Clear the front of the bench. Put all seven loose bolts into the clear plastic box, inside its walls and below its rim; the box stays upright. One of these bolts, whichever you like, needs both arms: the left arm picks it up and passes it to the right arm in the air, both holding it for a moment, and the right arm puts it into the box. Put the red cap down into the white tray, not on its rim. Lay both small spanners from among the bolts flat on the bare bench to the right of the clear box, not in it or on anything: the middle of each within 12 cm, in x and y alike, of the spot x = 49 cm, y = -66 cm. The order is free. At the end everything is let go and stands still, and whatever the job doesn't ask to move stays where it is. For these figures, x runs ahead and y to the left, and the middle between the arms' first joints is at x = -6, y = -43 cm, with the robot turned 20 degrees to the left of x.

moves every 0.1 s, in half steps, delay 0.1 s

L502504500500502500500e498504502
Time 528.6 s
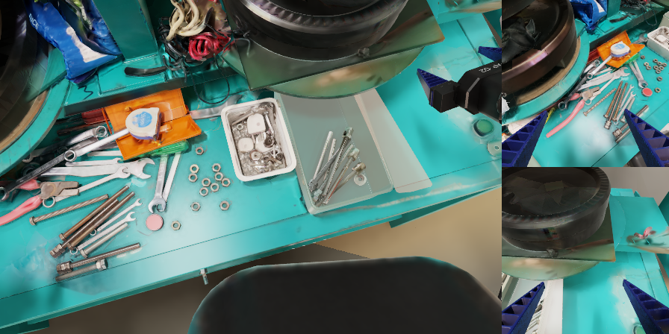C574 R573629333472558577593498536104e609630239 L394630268522560577595504470103e406589156

L510518503496508499500e488518510
L520536505492516499500e477534523
L529550510490522501500e467548534
L533560513488528502500e461556547
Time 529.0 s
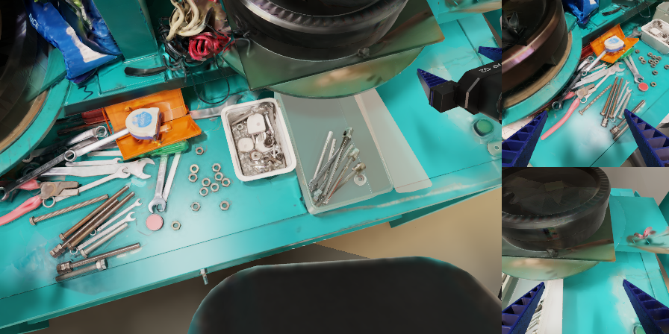C574 R573629333472558577593498536104e609630239 L397637269530564571592502460103e402595161

L536564515485534504500e457560561
L532566515483536508500e455558572
L528566516480538511500e458554581
L520560517480538515500e461546587
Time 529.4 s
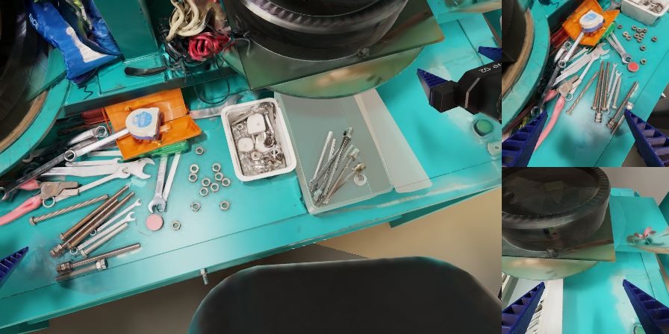C574 R573629333472558577593498536104e609630239 L404652271542575552578500437103e394606174

L510550516479534519500e465536588
L500538514481530522500e472524583
L492526513483526522500e477516576
L486518512485520520500e483508566
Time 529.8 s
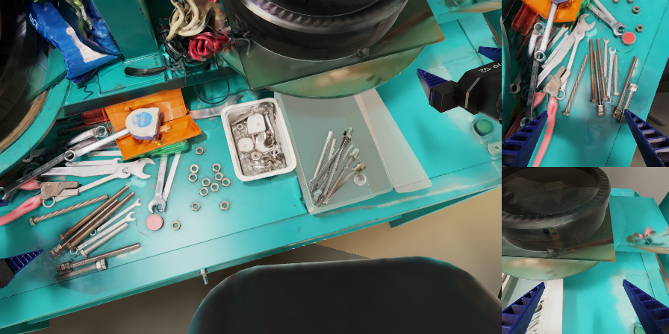C574 R573629333472558577593498536104e609630239 L404660273539586533564500423103e388612189

L486510510488514514500e489504551
L491504507493508509500e494500531
L495500503e498500512
hold
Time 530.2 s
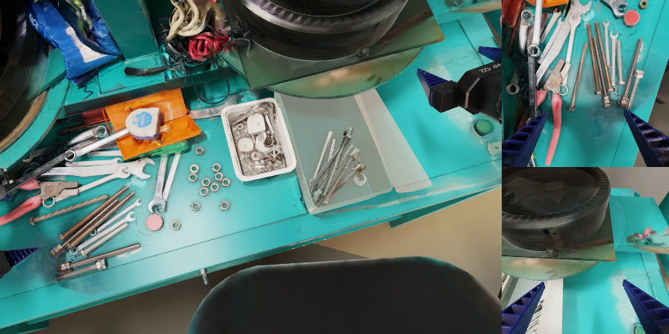C574 R573629333472558577593498536104e609630239 L402662275533591523557500418103e386613198

hold
hold
hold
L497518508497508504460
L496536516497516506460
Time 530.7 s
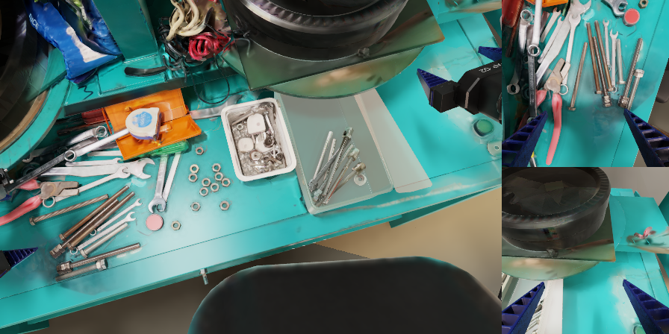C574 R573629333472558577593498536104e609630239 L402662275533592522556500417097e386612199

L495556523495526509460
L492570529492532513460e484474554
L492556525494524511463e488472545
L492540513495516507479
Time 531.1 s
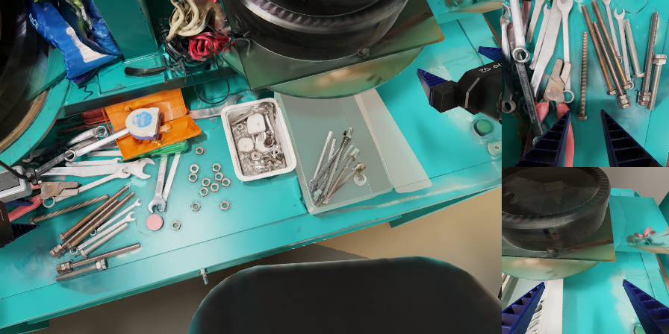C574 R573629333472558577593498536104e609630239 L400673280529595514539501408035e384610206

L497534504496506501493
L500500500500500500500
L500500500500500500500
L500506498
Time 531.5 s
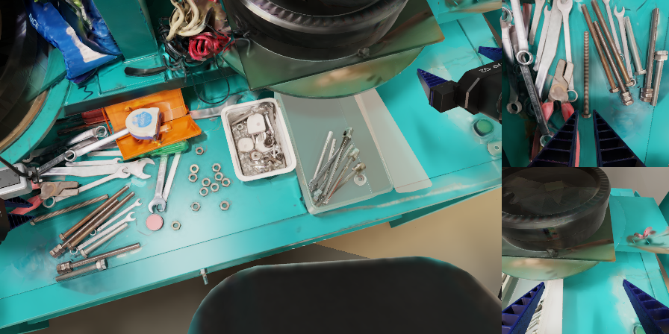C574 R573629333472558577593498536104e609630239 L400672281528595513537502407021e383608208

hold
hold
hold
L502502502508502503500
L504502503517502508500
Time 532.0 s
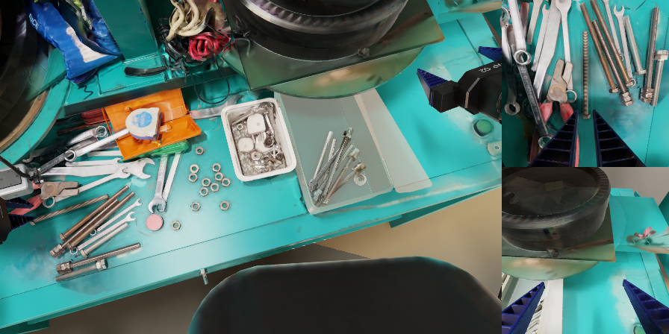C574 R573629333472558577593498536104e609630239 L400672281528595514537503407021e384609207

L510506501527502512500
L512506502534502515500
L512504500525502510500e513500439
L510502497515502506500e504484460
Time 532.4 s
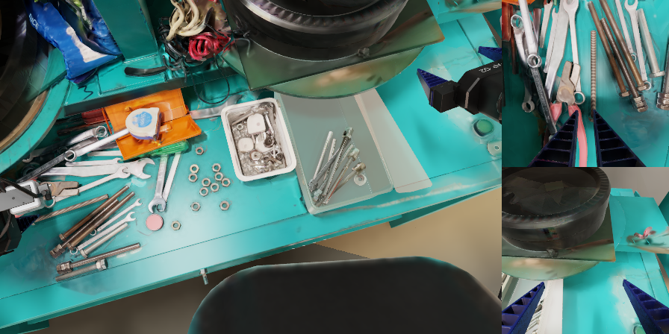C574 R573629333472558577593498536104e609630239 L402673282519592534534526410021e386612196

L502500498507502505500
L503502496
hold
hold
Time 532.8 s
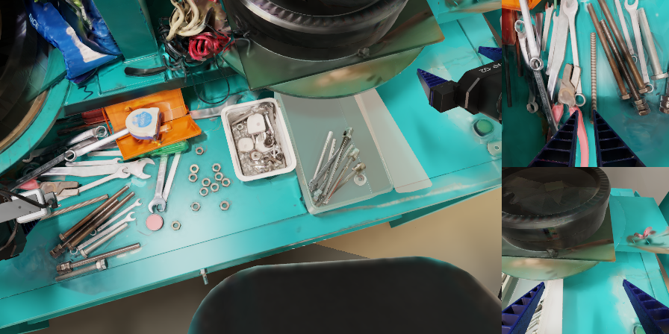C574 R573629333472558577593498536104e609630239 L402673282517591536533530410021e386610192

hold
L502502498
L502504498
L500506498
L500508498e492474499
L500508498e490466499
L499510494
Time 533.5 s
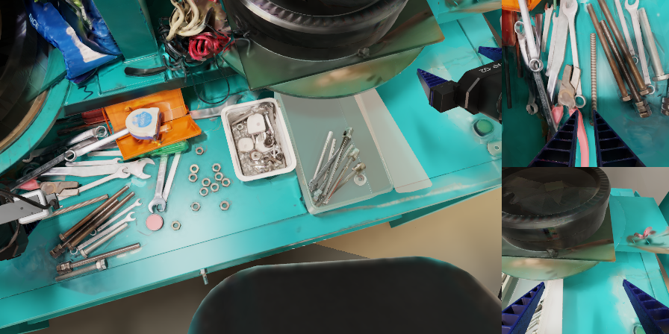C574 R573629333472558577593498536104e609630239 L402674282517591537532530410021e386609192

L501510496
L500508498
L498508498e492476501
L498506498e492468503
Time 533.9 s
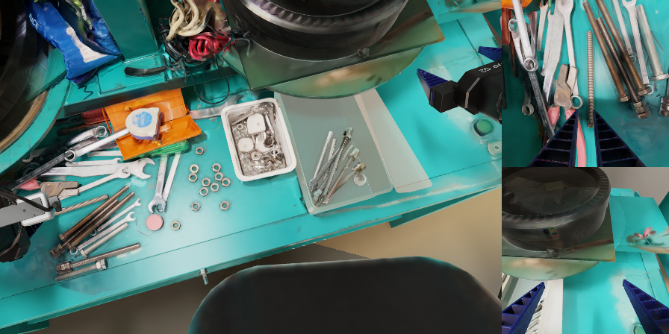C574 R573629333472558577593498536104e609630239 L402676282518591537532530410021e385606191

L499508496
L500508498
L500508500
L500506502e493476505
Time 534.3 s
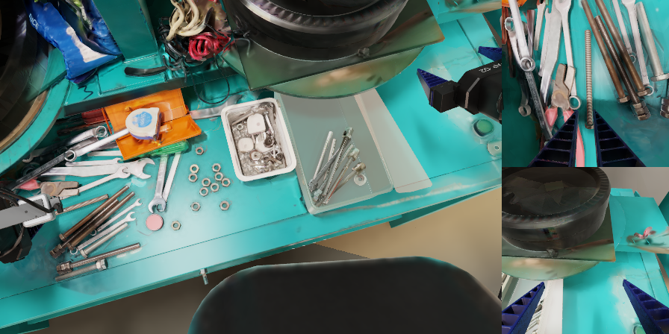C574 R573629333472558577593498536104e609630239 L402677281517592536532530410021e384603192

L500506500e491470507
L497508495
L499510496
L500508498
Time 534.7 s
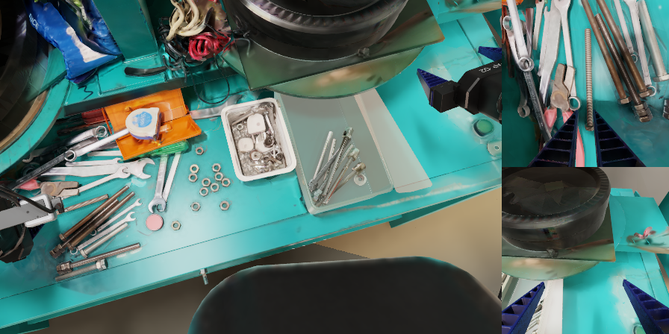C574 R573629333472558577593498536104e609630239 L402678281517591536533530410021e383599193

L500506500e495478509
L500506502e492474511
L498510498
L498508498
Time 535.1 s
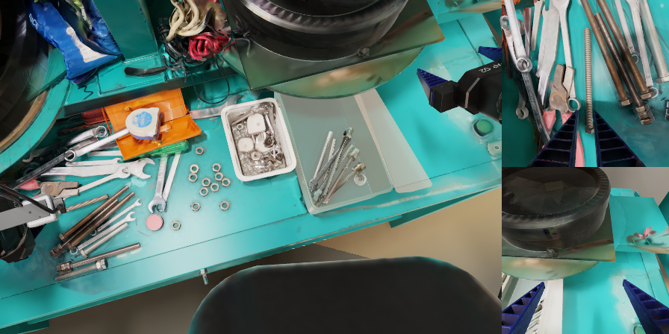C574 R573629333472558577593498536104e609630239 L402680281518591536532530410021e383596194

L498506500
L498506502e495478509
L500506502e494474513
L499508496
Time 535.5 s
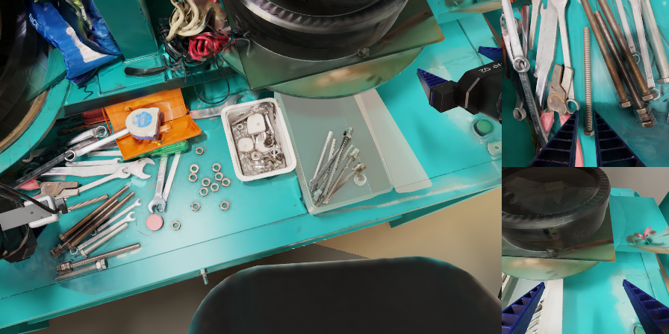C574 R573629333472558577593498536104e609630239 L402681282517591537532530410021e382595194

L499508496
L498508498
L498508500e496480512
L500506502e496474516
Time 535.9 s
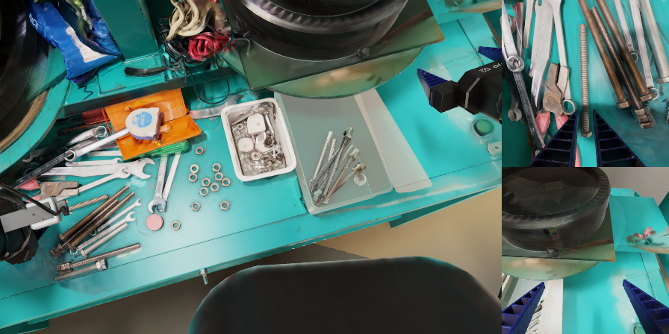C574 R573629333472558577593498536104e609630239 L402682281518591537532530410021e382593195

L498506498
L498506498
L498506500
L500506500e496482512
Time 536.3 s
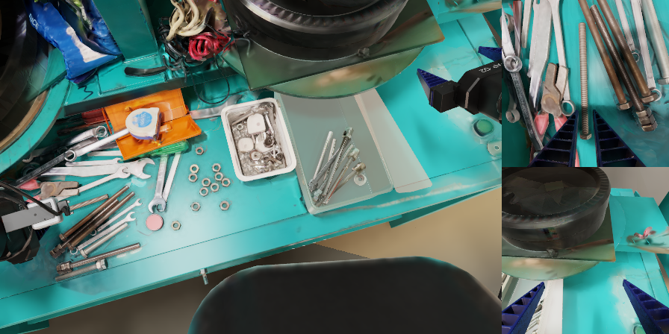C574 R573629333472558577593498536104e609630239 L402683281518591536533530410021e381590197

L498506500e496476516
L499506496
L498506498
L498506500
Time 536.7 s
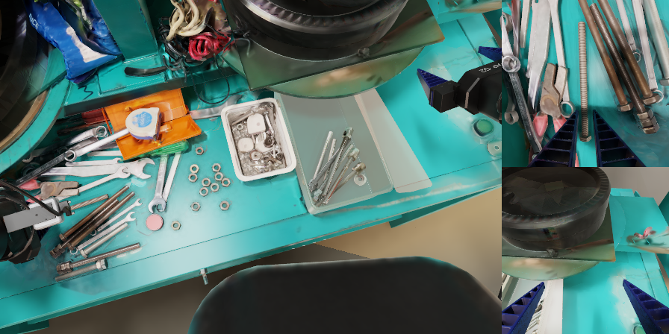C574 R573629333472558577593498536104e609630239 L402684281518591537532530410021e381588199

L500500500
L500500500
L500504500
L498502502
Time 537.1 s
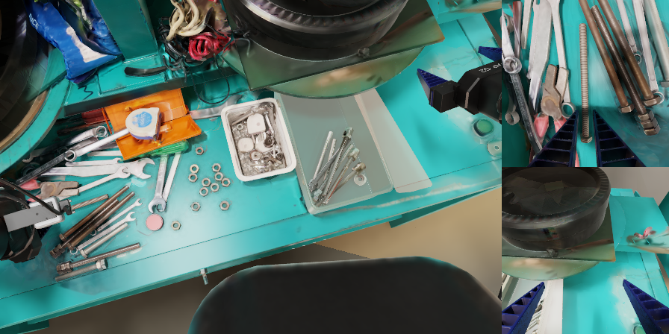C574 R573629333472558577593498536104e609630239 L402684282518591537533530410021e381588199

hold
L500500500502500500479
L500500498502500500479
L500500498500500500491
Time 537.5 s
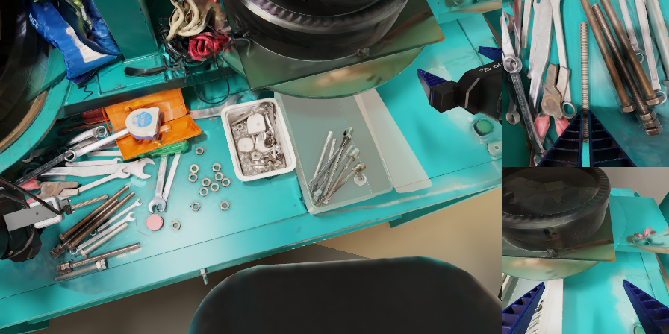C574 R573629333472558577593498536104e609630239 L402684282517591537532530410009e381588199

L500500500500500500492
L500500500500500500492
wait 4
L500474500
L500446500
R486512482500488500460 L532426504498504498492
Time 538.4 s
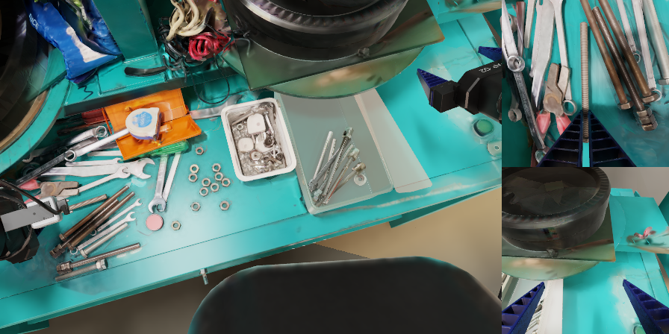C574 R573629333472558577593498536104e609630239 L402681282517591537533530410009e381586199

R473522464498478498460 L562422505495506495492
R454540437496464497460e508510447 L604440509493512493492
R439550417496450497460e503514436 L628464510491514491492
R432556412497446495469 L642474508489516490492
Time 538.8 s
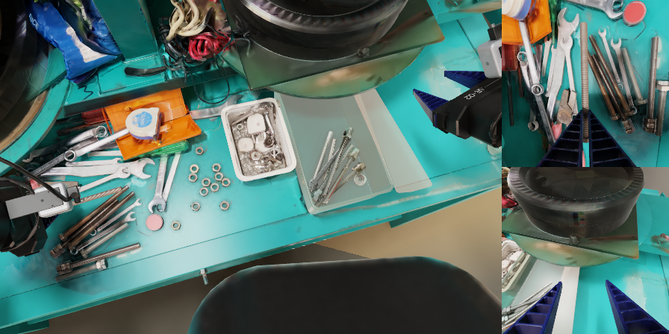C574 R563636321453560565580497560042e609632232 L421667283524592531530523407009e383575208

R421550416497446495485 L638476507487516490492
R408544424494444497500 L636478507487516490492
R403538432494442497500 L630480508489514492492
R395526445495442495500 L636480509487514492492
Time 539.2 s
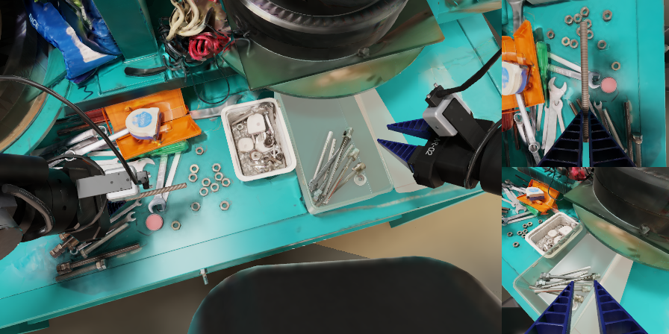C574 R545645305433563540548497587028e608634230 L450662285534592520522513403009e395554234

R390518452495442495500 L638480511487514490492
R381510459497440495500 L633480519491514491492
R376510462497440495500e469476607 L626482520491512491492
R389508468496448497500e464476596 L594486517493508493492
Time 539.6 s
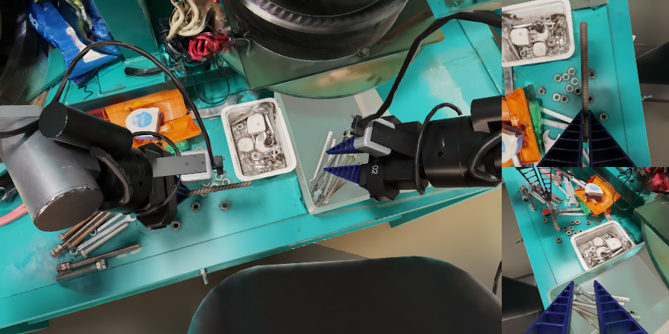C574 R524648297425565511513498599028e604633243 L474658287541591510515504401009e408548250

R413512476497458495500 L561490513495506495492
R438516483498476498500 L527496506
R455520490500492500500 L510498503
R466524495
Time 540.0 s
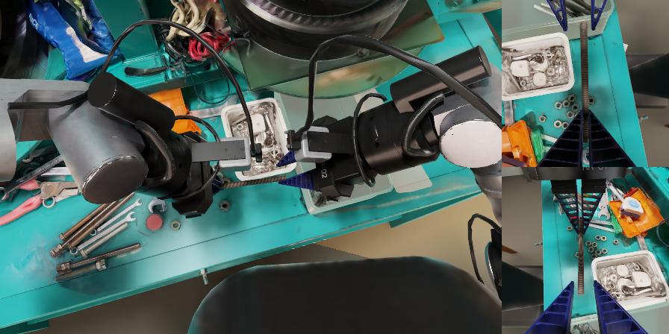C574 R507651292426567492489499599028e597631257 L485657289544590505511500401009e415550257

R470522496e493502503
R484512498500500500473e501496504
R498506498500500498472
R500500500500500500486
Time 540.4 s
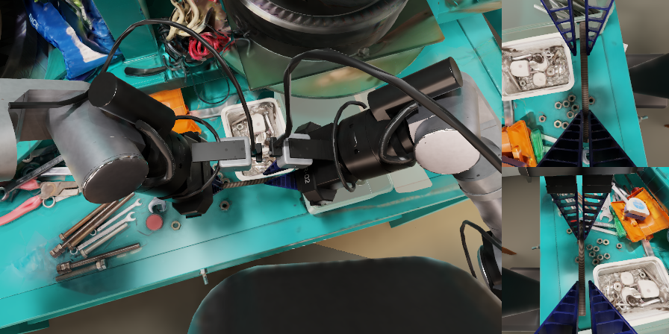C574 R503654291426567491488500599009e595632257 L485657290544590505511501401009e415550257

R500500502500500500492
R500500502500500500493
R500500502500500500493
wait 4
L500500498500500500517
L500500498500500500517
L500500500500500500513
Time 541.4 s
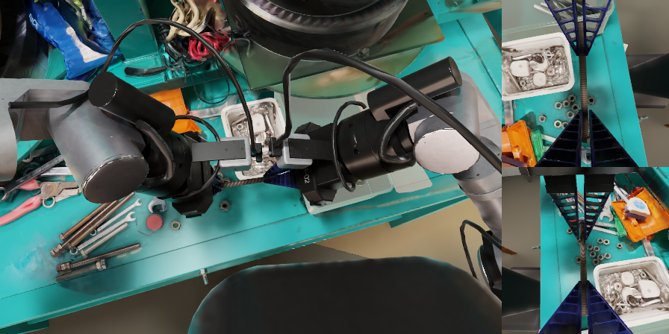C574 R503654292426567492488500599009e595632257 L485657289544590505511500401023e415550257

hold
hold
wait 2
L484478498
L470458496
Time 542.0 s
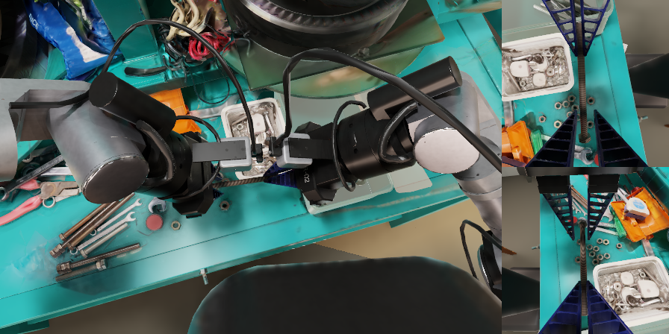C574 R503654292426567491488500599009e596632257 L485656289543590505511500401024e414550256

R522488501500502500492 L435476489502488500500
R544474504500504500492 L402506478499476504500
R566484507500528498492 L380534465495468505500
R576498507500552498492 L378542465497464504500
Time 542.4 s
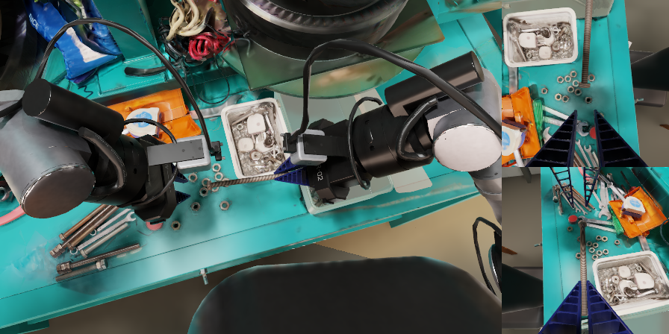C574 R511651293426567498497500600009e601630251 L465655286540591512526501403024e400552241

R585508502500558498492 L375542456495464503500
R587510502500560498492 L377536452495468503500
R589514502500560498492 L379532453497468504500
R589514500500560500492 L382528451498468502500
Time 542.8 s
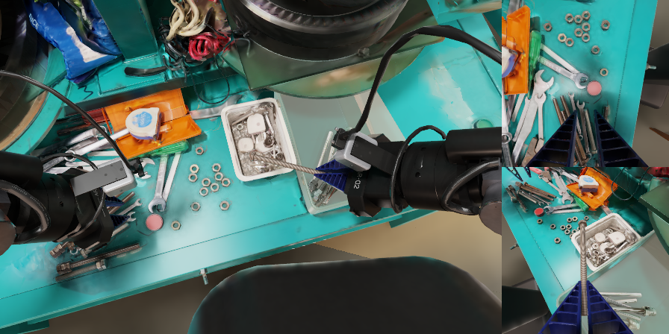C574 R526653294431568526535500593009e610631234 L441662279533593518546500411024e387563222

R572528508500558500492 L386526452498468502500
R554544520498552500492 L377524456499466504500
R523528509496526501492 L425514473500480502500
R503510496498506502492 L477504493500494500500
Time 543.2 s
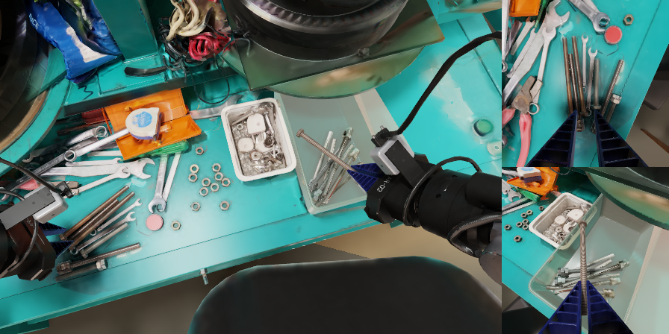C574 R540659297446568549568500574009e609634216 L418667269527593523564500423024e382588194

hold
hold
hold
hold
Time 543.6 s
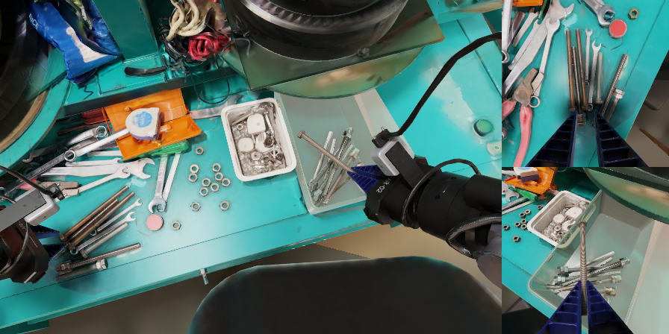C574 R540659297446568549568501573009e608635215 L417667269527593523565500424024e383590192

R492518517500508500492 L490514497500496500505
R481536536500516500492 L481526493498494500505
R468544542498518500492 L470542486496492501500
R468544544498518500492 L465548487498490502500
R468542544498518500492 L472540486498492500500
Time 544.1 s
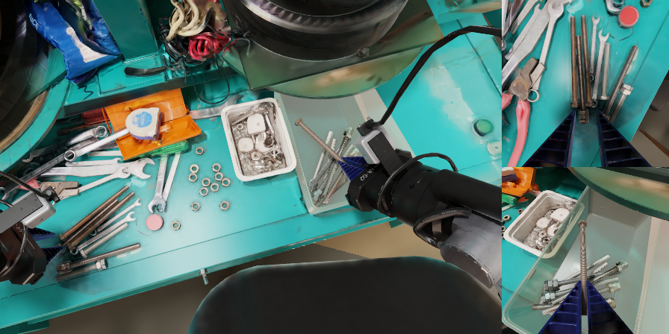C574 R537666305454569556577500564009e602641219 L412673268525594524568500427029e383591191

R470542544498518500492 L479530489498494500500
R470536538500514500492 L489516494
R475532533498512500492 L497506495
R486518516498508500514
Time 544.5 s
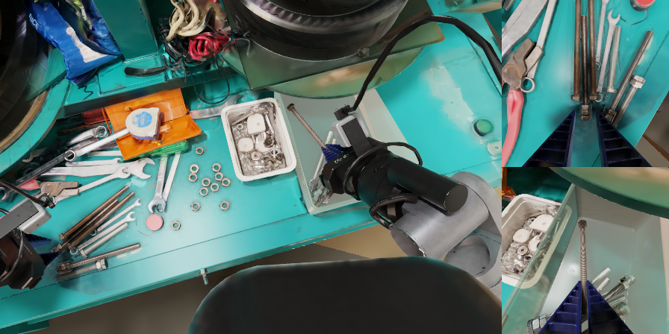C574 R531675314462569561585500553009e592647224 L409678266525594524571499429029e383592189

R493506503500502500513
R498502500500500500511
hold
hold
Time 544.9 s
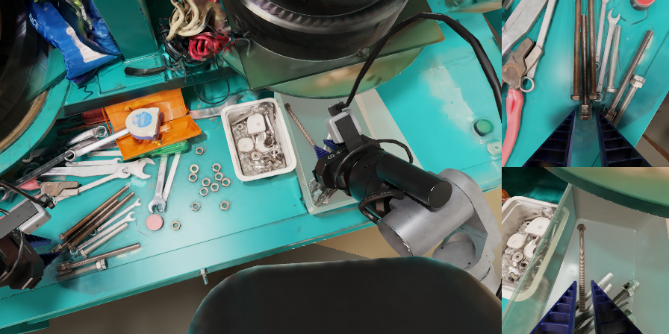C574 R531675315463569562586500552021e591648225 L409678266525594524571499429029e383592189

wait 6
R506474483500494500500 L500510500
R511448467502488502500 L498522500
R535420469506482501500 L498526500
R551408467506480501500 L498526502
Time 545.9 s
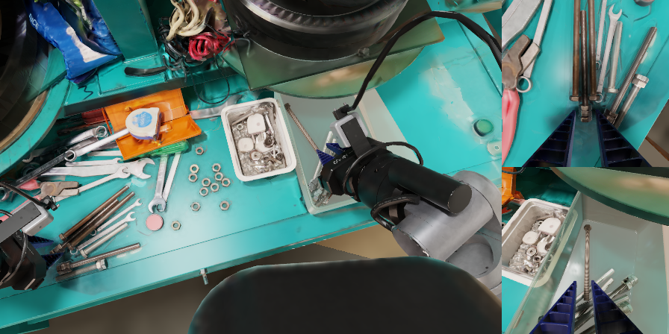C574 R531668310457569559582501558021e595645225 L409681266525594524571500429029e383593189

R559416482506484501500 L500518502
R556432490504486501500 L500512500
R537462497502494498500 L498506502500500500471
R518488503 L498502502500500500471
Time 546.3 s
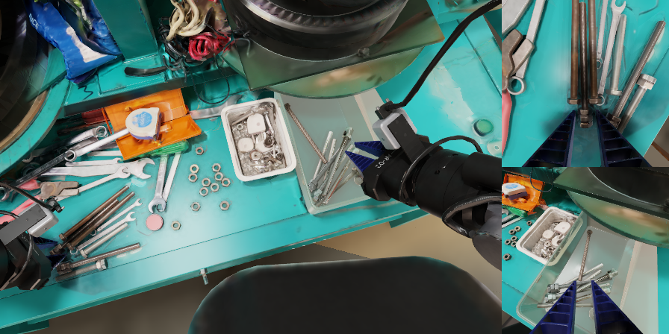C574 R542653306450567555574500567021e606637225 L409685266525594524570500429019e383594190

L500500502500500500482
L500500502500500500482
L500500502500500500482
hold
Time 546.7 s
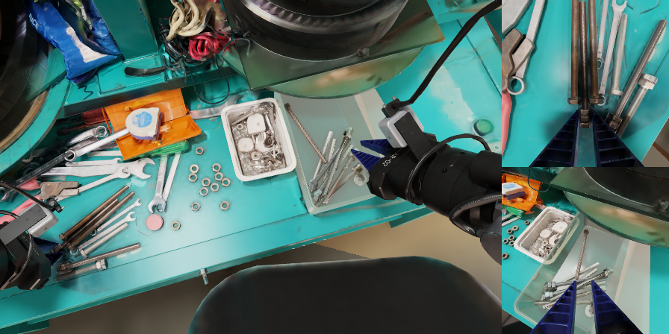C574 R542653306450567555574500567021e607636225 L409685266525594524570500429019e383594190

hold
hold
hold
R518498504 L500474500
R537494509502502500500 L500446500
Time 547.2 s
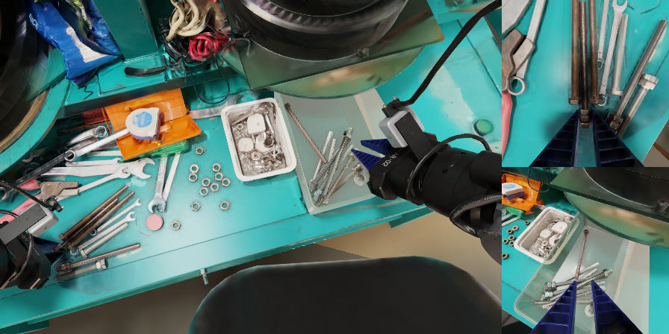C574 R542652306450567555574500568021e607636224 L409684266525594524570499429019e383593191

R572492520 L529426512500494500490
R592488523502504502500 L555422522500490498490
R611486530502508502500 L594442537501488496490
R615486528502508502500 L618464549499484494490
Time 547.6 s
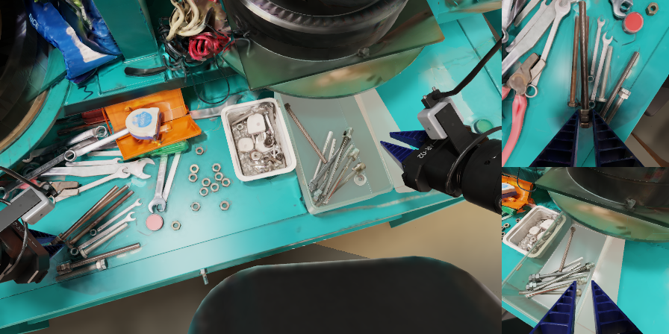C574 R556650309449566556574499567021e611633220 L416670269524594525576498435019e383587194

R609486528502508502500 L632474549499486492490
R599488526500508502500 L628474548499484494490
R572492518500506502500 L626478540497484495490
R549494513 L638480538493480493490e632358678
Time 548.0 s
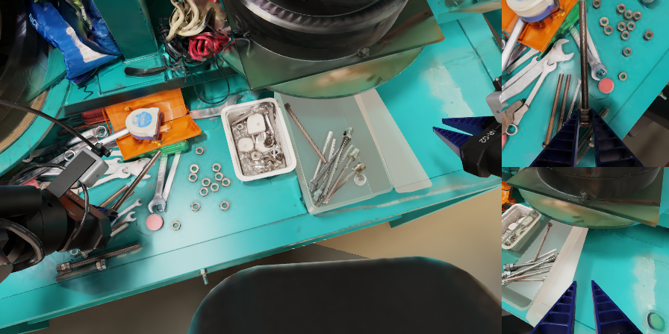C574 R578647315451564559577500564021e614629218 L442663282524592529585494448019e389561225

R522498505 L666486527491482489490e626428655
R508500503 L668488524493482489490e615470629
L665490517495482489490e610490610
L657490516499482492490
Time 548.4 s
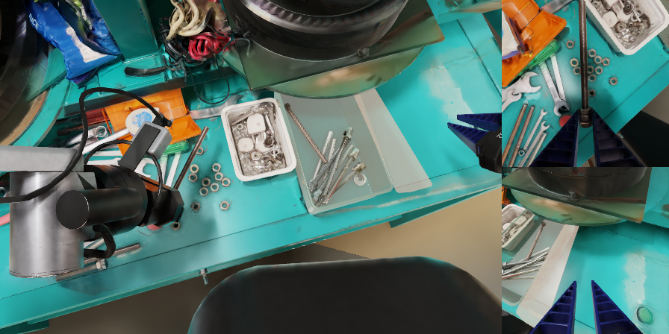C574 R581647315451564559577500563021e615628218 L473660288526592529592486464019e413547251

L647492507499482492490
L643492504499482492490
L641494500497482492490
L644496498497482492490e598540548
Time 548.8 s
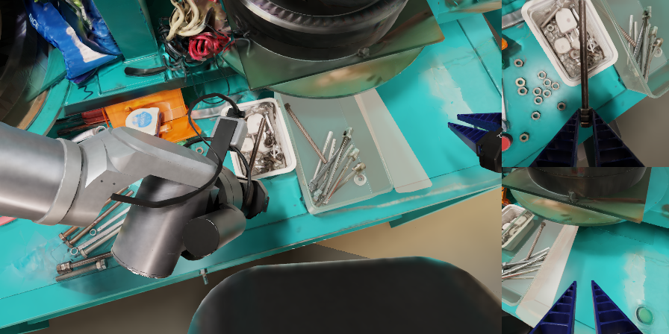C574 R581646315451564559577500563021e615628218 L498659288526591532595481477019e432549265

L635492499496484483490e506666584
L581494497496492485490
L531496498493492489490e474580527
L508496501e489532509
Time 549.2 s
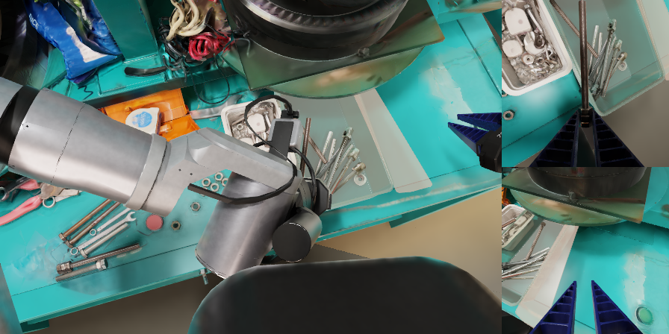C574 R581646315451564559577500563021e615628218 L519659288530590532595473486019e439565276

hold
hold
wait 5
L494500501502508500490
L486500502506518503490
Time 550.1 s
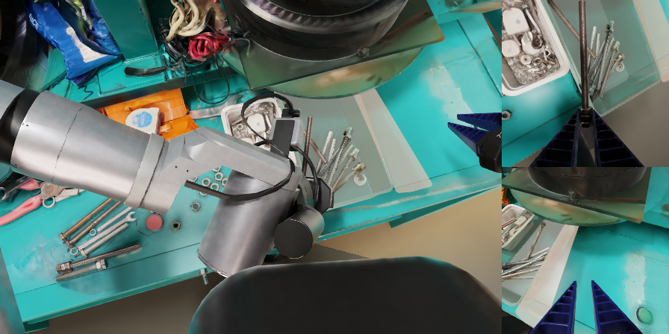C574 R581647315451564559577500564021e615628218 L519658289531589532595473483019e435568276

L469500502508532503490
L458500500510544503490
L449502501512550504490
L448502499512554504490
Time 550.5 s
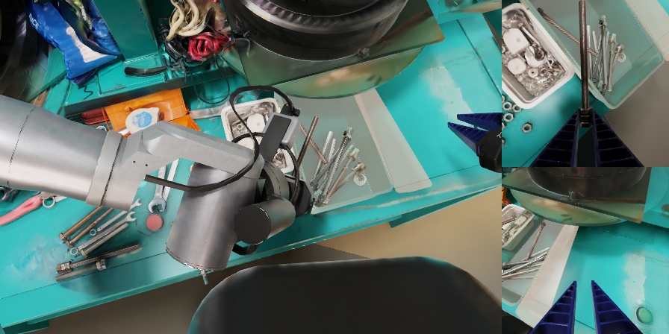C574 R581647315451564559577500564021e615628218 L512658289537588529588477457019e427567273

L446502498511552506490
L447500501511552506490
L449500501512552504490
L449498507512550502490
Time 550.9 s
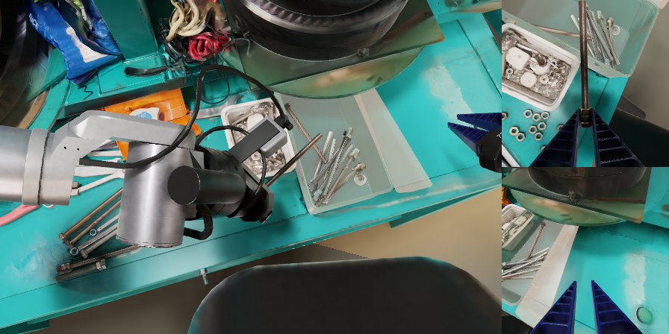C574 R581647315451564559577500564021e614628218 L500657289545587519559487420019e413566265

R475502490500490500506 L447500505512550504490
R450504481500480498506 L447500507514552504490
R410506465500466498500 L453500505510546503490
R383506455500456498500 L459498504508540503490
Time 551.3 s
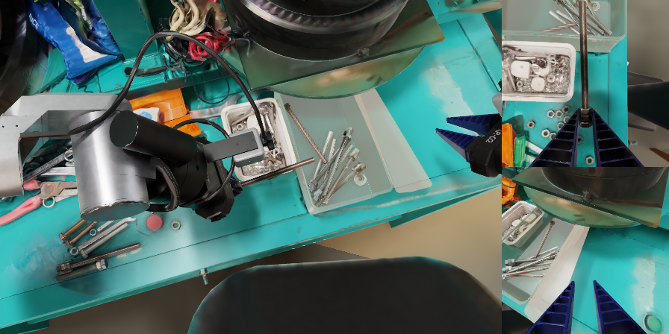C574 R574647313446564554570499571026e614628219 L491658289548587510527496404019e405566260

R370506451498450498500 L475498505506524501490
R365506453498448498500 L485498504504512501490
R365504457500446498500 L494498501502506500490
R365502457500444498500
